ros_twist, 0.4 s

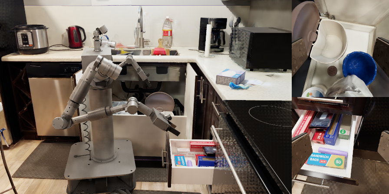R 374 -455 723, 80 -3 -60, -2 -100 3, 78. L 366 453 715, 56 3 -83, 2 -100 -2, 78. Camera 25 -1707 1390, 14 93 -34, 99 -14 0

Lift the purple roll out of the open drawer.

right_twist: {linear: {x: 0.029, y: 0.009, z: -0.046}, angular: {x: -0.15, y: 0.21, z: 0.34}}
right_gripper: {position: 0.072}
left_twist: {linear: {x: -0.006, y: -0.002, z: -0.011}, angular: {x: 0.00, y: 0.00, z: 0.00}}
left_gripper: {position: 0.078}
